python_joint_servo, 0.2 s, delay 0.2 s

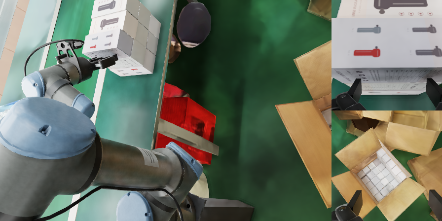R joints -72 -53 -113 -78 82 14, 368 -309 1148, 46 0 -89, 2 -100 1, 88. L joints -18 -88 -132 -26 57 50, 404 609 913, 62 16 -77, 25 -97 -1, 87. Camera 205 -175 1584, 10 57 -81, 34 -79 -51
right.servo_j([-1.259, -0.929, -1.966, -1.356, 1.430, 0.241])
right.gripper.move(0.088)
left.servo_j([-0.310, -1.534, -2.306, -0.452, 1.000, 0.874])
left.gripper.move(0.087)

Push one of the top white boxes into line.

left.servo_j([-0.211, -1.344, -2.290, -0.717, 0.961, 0.983])
left.gripper.move(0.088)
